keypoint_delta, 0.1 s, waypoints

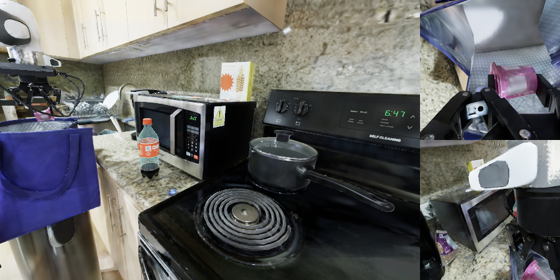R -638 118 653, -5 99 9, -81 1 -58, 49. Camera 329, 1 29 96, 100 -5 0

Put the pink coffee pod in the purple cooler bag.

R506510495466500476531499522
